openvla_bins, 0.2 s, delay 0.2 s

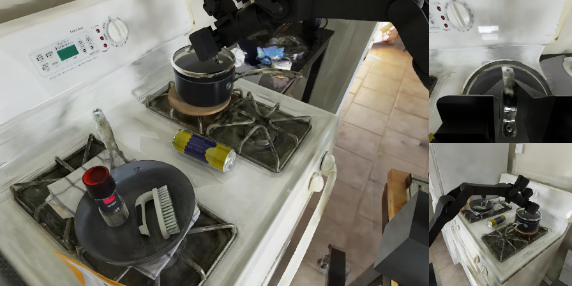R -25 -245 682, -65 4 76, 62 -54 56, 12. Camera 508, 2 -70 -71

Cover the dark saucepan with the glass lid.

128 132 133 128 128 128 0
